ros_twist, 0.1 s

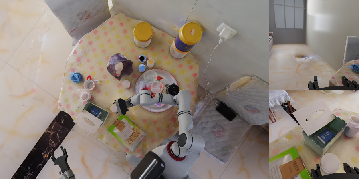R 406 -117 115, 32 50 -80, 84 -54 0, 62. L 515 320 213, 92 -28 -28, -28 -96 5, 63. Camera 305 -203 1534, 6 -6 -100, -78 -63 -1

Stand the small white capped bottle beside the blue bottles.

right_twist: {linear: {x: 0.015, y: 0.018, z: -0.036}, angular: {x: 0.00, y: 0.00, z: 0.00}}
right_gripper: {position: 0.063}
left_twist: {linear: {x: 0.000, y: 0.000, z: 0.000}, angular: {x: 0.00, y: 0.00, z: 0.00}}
left_gripper: {position: 0.063}
